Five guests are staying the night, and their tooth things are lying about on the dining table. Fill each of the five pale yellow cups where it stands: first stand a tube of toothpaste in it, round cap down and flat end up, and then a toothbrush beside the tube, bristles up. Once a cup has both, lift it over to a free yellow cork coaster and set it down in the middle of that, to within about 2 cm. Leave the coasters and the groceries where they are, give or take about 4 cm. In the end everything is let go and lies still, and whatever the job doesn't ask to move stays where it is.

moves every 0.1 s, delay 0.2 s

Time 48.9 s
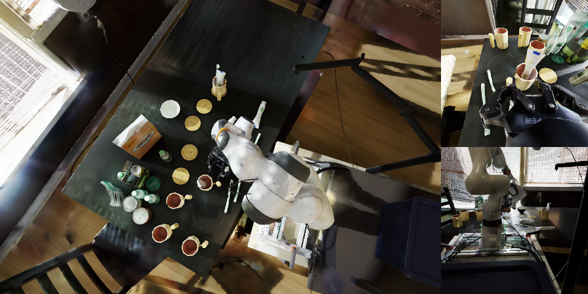C576 R492799287461564434412494547046e538661261

R525496524520449505494
R524499526519448506500
R523503529518447507500e499500494
R522506531517447508500e499500494
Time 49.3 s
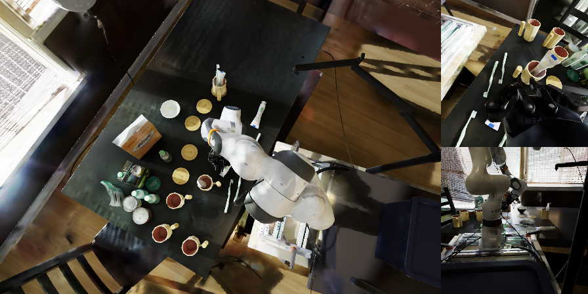C576 R500797293490574434401484496030e539660261

R520509532517447508500
R517511532516446509500
R514511532515446509500
R512511532515445508500
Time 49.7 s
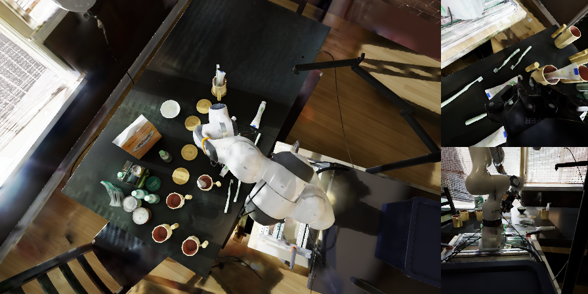C576 R506799301515584447419480445030e539660259

R511511533514445508500
R511512532514445507500e509494491
R510513531513445506500e510493493
R508513530512445505500
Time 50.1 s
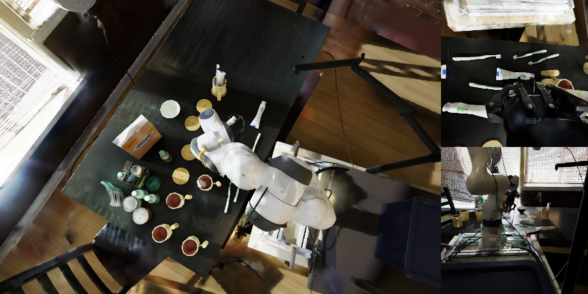C576 R510802311530591472462485409030e539661256

R504511527510445504500
R502510526509445503500
R500511527507445501500
R499514528506445500500
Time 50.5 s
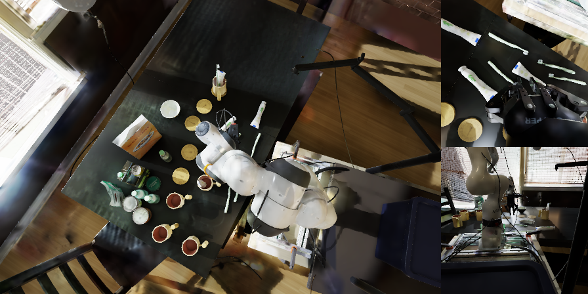C576 R513807321536593501516495401030e538661254

R497519529506452498500e487510501
R497525529505459498500
R496525523504472498500
R496523517503481499500
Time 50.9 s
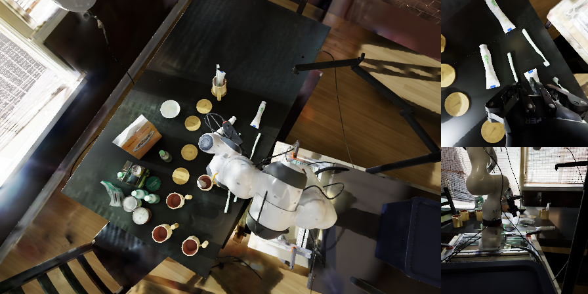C576 R514812329532592523561499420030e536663253

R494514511502489500500
R491506507502492501500
R489500505501495502500
R487497504501496503500
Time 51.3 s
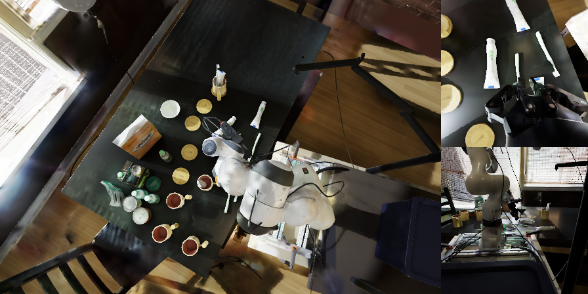C576 R516819332531591528570498429030e531667254

R488496504501496503500
R489496504501496503500
R491497503501497502500
R494497501
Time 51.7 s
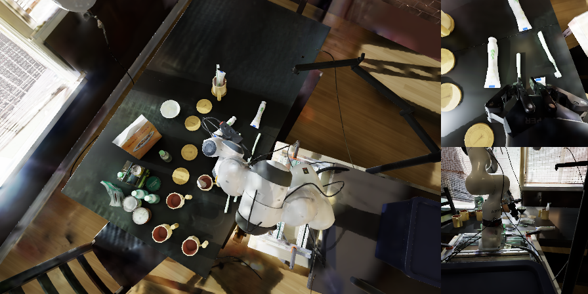C576 R514819333530591529572499430030e530668254

R497498500
hold
hold
hold
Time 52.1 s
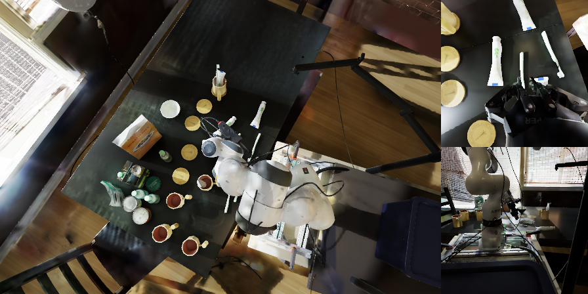C576 R512818334528591530573500431030e530668254

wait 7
R502500499
R502500499
R502504499
R501509499
R501521499
R500533499
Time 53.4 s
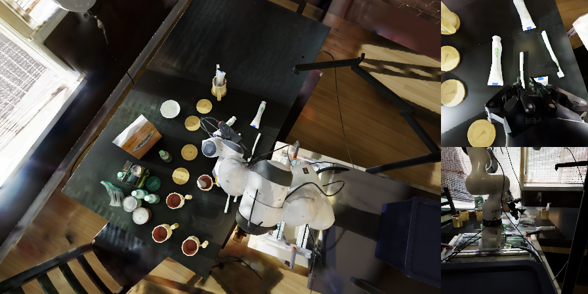C576 R513818333528591530573500431030e530668255

R500539501
R500542504
R498536505
R496530506502502499500
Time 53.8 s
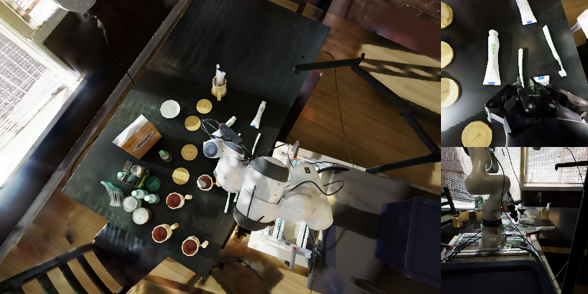C576 R514825332527592529573499432030e528671258

R496522505502502500500
R495517504
R496514503
R496512503
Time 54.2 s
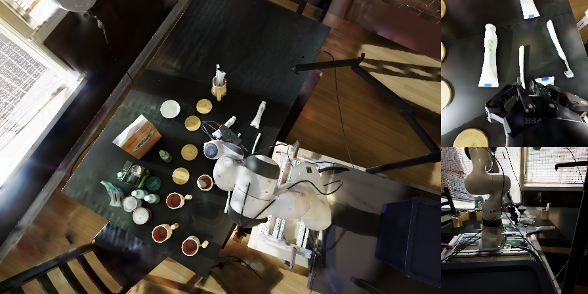C576 R514829333528592529574499432030e524674259

R497512502
R497512502
R498511502501502499471
R499509503501501499471
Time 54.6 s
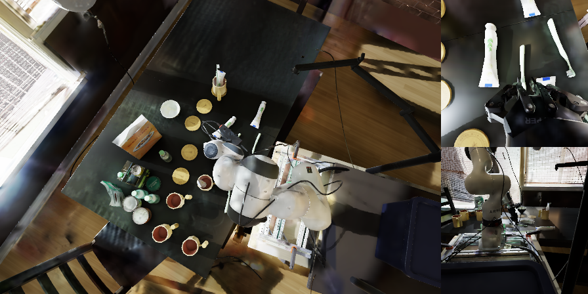C576 R513830332527592529573500431030e523676259

R499505503501500499474
R500502502501500500484
R500498500500500500489
R500498500500500500489
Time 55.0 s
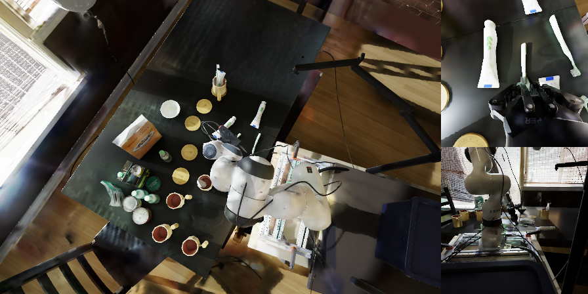C576 R513833333528591530572500431012e522678259

R501492500500500500489
R501485500
R499466498
R498447496
R491428481492501504490
R487418464484501508490
R484415448473501515490
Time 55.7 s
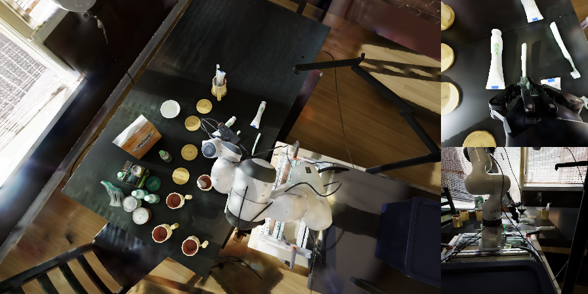C576 R510824337527590533572504430012e527672258

R484416439465500521490
R484418431457498527490
R482420426453497531490
R481427422451494534490
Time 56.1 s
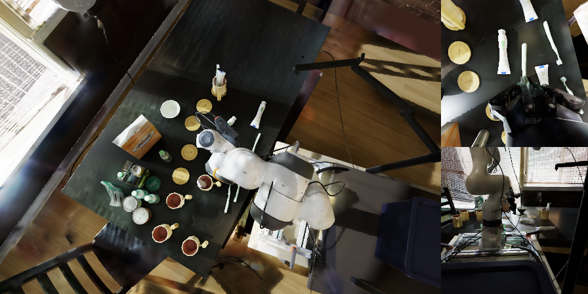C576 R501802328514598512569499427012e548656262

R481434420452492535490
R479448419453490536490
R477458419454489535490e517498508
R472470424458489533490
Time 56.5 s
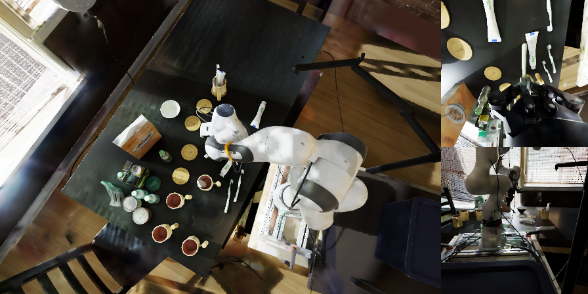C576 R493783310481592467571489430012e571648271

R466478431462489530490
R465493446473491522490
R467507457482492515490
R477517470491493509490
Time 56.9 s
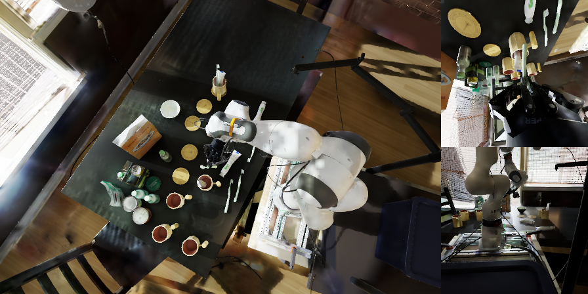C576 R483773289458560432578486440011e567649270

R486519478495493505490
R495511487497495504490
R500502493497496504490e490505503
R502494495497497504490
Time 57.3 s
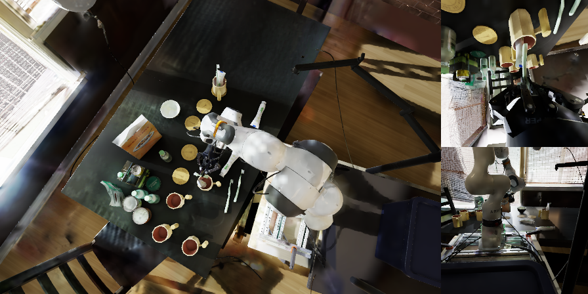C576 R476780282458554427581486443011e551654266

R502489494496497504490
R503488493497497504490
R503489491497497504490
R503491492498497503490
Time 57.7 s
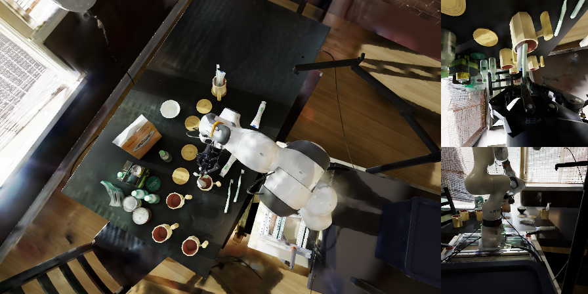C576 R476781283458553427581486443011e549655267

R503492494498498502490
R503494496
R503496498
R504498498
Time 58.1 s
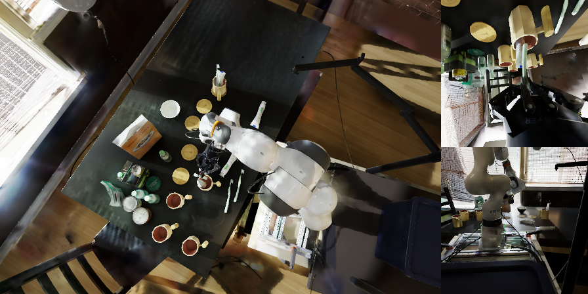C576 R476779281458551425583488445011e549655267

R504499498
R503500498
R502501499
hold
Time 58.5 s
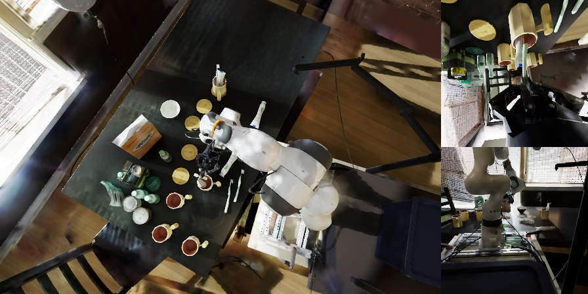C576 R477778281458550424583488446011e550655267

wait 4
R500505500501499501490
R500510500
R500522501503497504490
R499534503504496506490
